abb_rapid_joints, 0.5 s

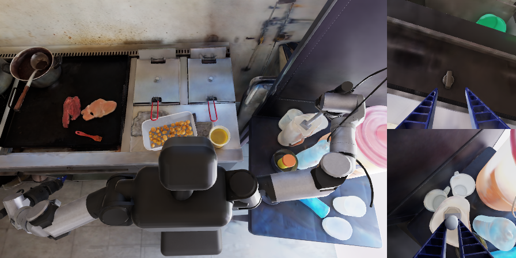R joints 93 -112 -95 -70 -94 65 -51, 371 -683 379, 33 -40 -85, -78 -63 0, 18. L joints 32 72 1 -41 156 60 -10, 121 688 128, 53 -7 -85, -21 95 -21, 45. Camera -39 -37 1279, 35 -1 -94, -3 -100 0
T_ROB_R: MoveAbsJ [92.9,-112.3,-95.3,-70.3,-94.5,64.6,-51.2], vmax, fine, tool0;
T_ROB_R: g_MoveTo 18.2;
T_ROB_L: MoveAbsJ [32.0,72.0,1.3,-40.7,156.0,59.7,-10.0], vmax, fine, tool0;
T_ROB_L: g_MoveTo 45.0;

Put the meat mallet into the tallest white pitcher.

T_ROB_R: MoveAbsJ [100.4,-117.9,-89.8,-66.5,-99.9,54.6,-51.8], vmax, fine, tool0;
T_ROB_R: g_MoveTo 5.5;
T_ROB_L: g_MoveTo 45.1;
